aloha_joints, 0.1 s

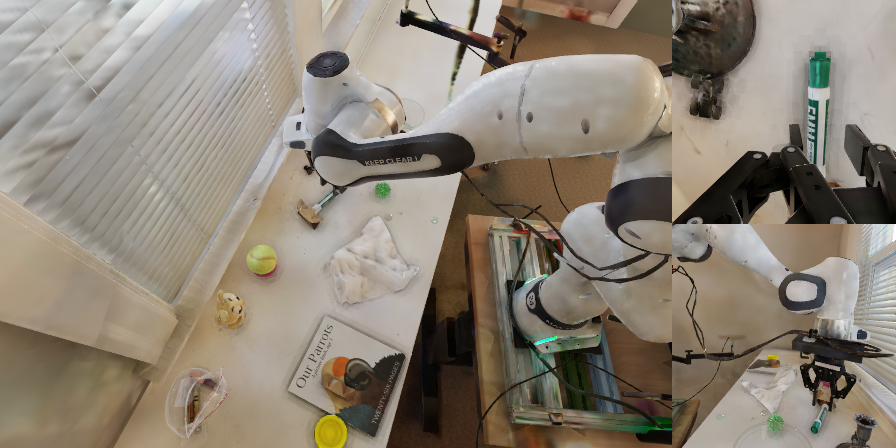R joints 25 12 -49 -117 12 125 -78, 532 -209 50, -1 1 -100, -76 66 1, 38. Camera 486 267 799, 3 -45 -89, -100 -8 1
[0.441, 0.207, -0.854, -2.045, 0.203, 2.176, -1.359, 0.43]

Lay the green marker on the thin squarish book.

[0.432, 0.235, -0.844, -2.077, 0.226, 2.233, -1.370, 0.46]
